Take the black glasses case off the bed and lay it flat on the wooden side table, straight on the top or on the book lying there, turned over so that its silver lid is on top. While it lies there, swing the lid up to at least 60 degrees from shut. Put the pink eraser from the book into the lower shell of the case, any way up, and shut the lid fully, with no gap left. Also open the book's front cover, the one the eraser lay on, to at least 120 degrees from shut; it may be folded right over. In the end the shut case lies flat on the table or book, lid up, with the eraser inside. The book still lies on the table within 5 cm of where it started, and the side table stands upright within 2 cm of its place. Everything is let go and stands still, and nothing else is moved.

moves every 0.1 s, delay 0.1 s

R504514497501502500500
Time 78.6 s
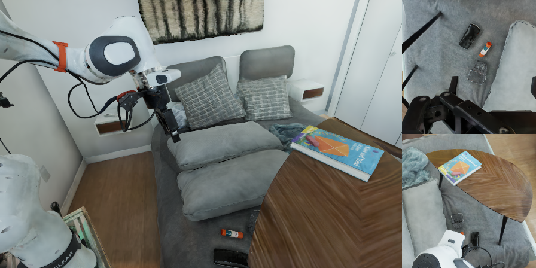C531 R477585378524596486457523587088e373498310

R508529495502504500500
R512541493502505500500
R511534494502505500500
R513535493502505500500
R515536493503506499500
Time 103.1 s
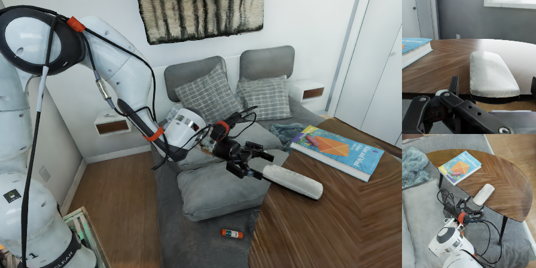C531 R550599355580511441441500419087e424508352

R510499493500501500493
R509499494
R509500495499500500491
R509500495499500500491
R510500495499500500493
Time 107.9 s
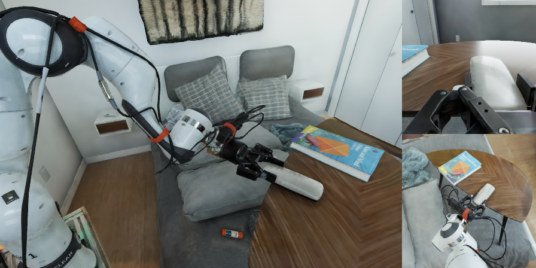C531 R555599350580511441440508421059e426509352

R503492493521501484490
R504491493522501484490
R505492492522501484490
R505492492522501484490
R505493491522501484490
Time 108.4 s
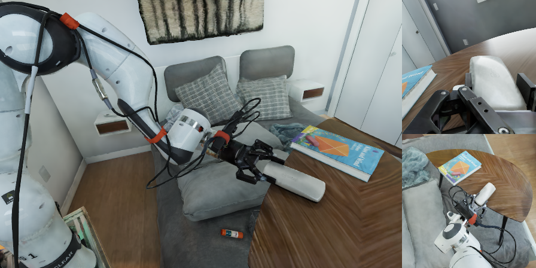C531 R554597348581510442443541428059e424507350

R505493491522501484490
R505494491523501484490
R505494491523501484490
R505495491522501484490
R505495491522501484490
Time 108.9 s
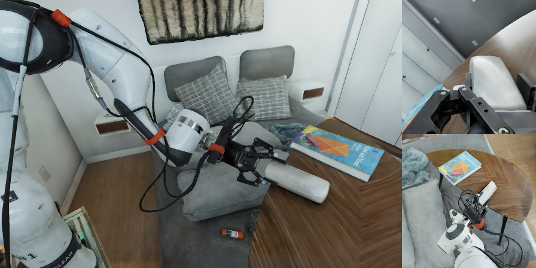C531 R554595345581509443454570445059e424505347

R504496491522501484490
R504496491522501484490
R503497492522501484490
R502497492522501484490
R501498493522501483490
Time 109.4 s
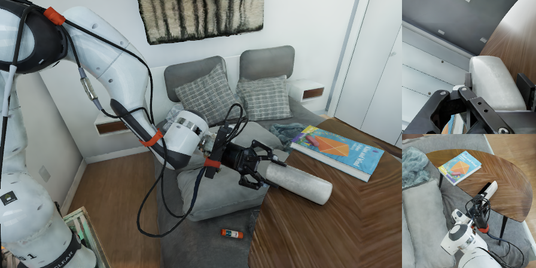C531 R553595342582508444469590469059e423504345

R501498493522501483490
R501498493521501483490
R501498494521501483490
R502497496514500488490
R503496498508500493490
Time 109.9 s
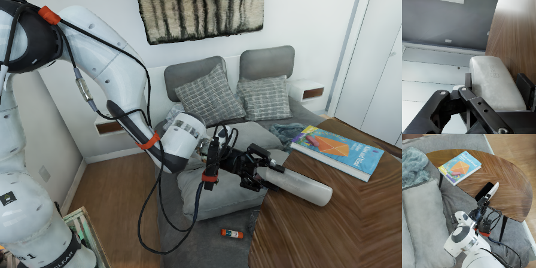C531 R552596339583507444488599496059e422504343

R504496499503500496490
R505496500
R505495500
R505495500
R505496500
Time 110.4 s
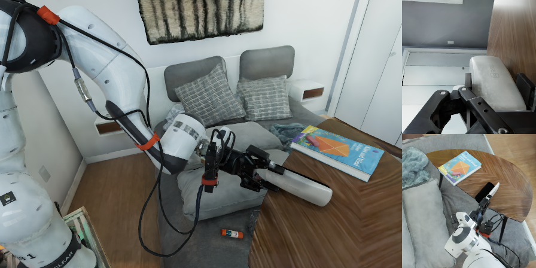C531 R552596339583507445492600501059e422504343

R505496500
R504497500
R503497500
R502499500
hold
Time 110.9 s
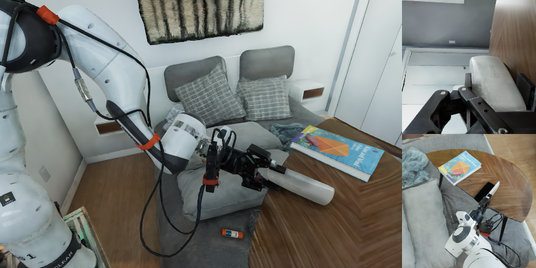C531 R553595339583506445493600501059e422504343

hold
hold
R501500501499500500514
R501500501499500500512
R501500501499500500512
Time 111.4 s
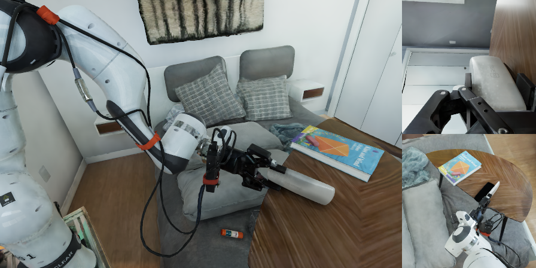C531 R553594339583506445494600501062e423504343

R501501501500500501506
R500502501
R500502501
R500502501
hold
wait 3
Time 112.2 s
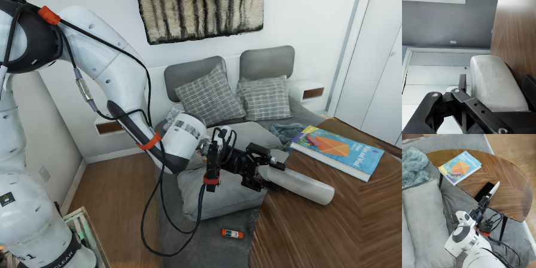C531 R553594339583505445494600500071e423504343

R488500509
R476499518
R475499517
R466495519
R460492519
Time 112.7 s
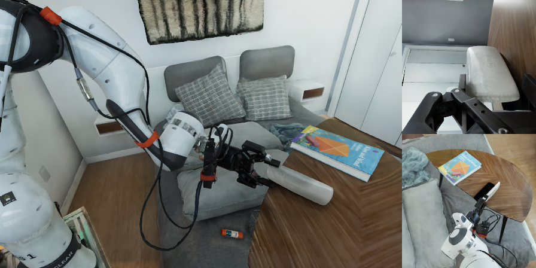C531 R550595344584507446492600501071e421503343

R464491513
R469479510505504501500
R474467505510506502500
R492464507516508503500
R508465511520510505500
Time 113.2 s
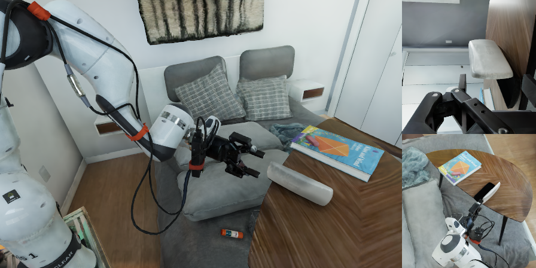C531 R542591351582511444491599506071e417501341

R510478510516507504500
R521489514516506505500
R529498515517507505500
R531502514516507505500
R538502517516508504500
